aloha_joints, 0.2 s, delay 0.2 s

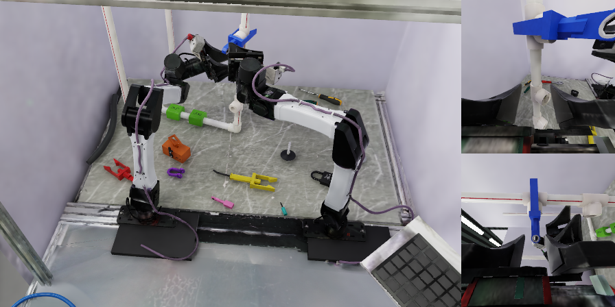R joints 61 91 85 11 55 87, 335 49 445, 99 10 6, 6 3 -100, 49. L joints -11 105 70 68 58 -28, 427 65 347, 26 -92 30, -96 -29 -3, 65. Camera -740 -45 1165, 67 7 -74, 9 -100 -1
[-0.188, 1.839, 1.224, 1.191, 1.017, -0.483, 0.75, 1.059, 1.593, 1.491, 0.201, 0.958, 1.512, 0.56]

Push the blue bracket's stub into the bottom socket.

[-0.246, 1.862, 1.300, 1.105, 0.979, -0.436, 0.57, 1.059, 1.593, 1.489, 0.201, 0.958, 1.512, 0.55]
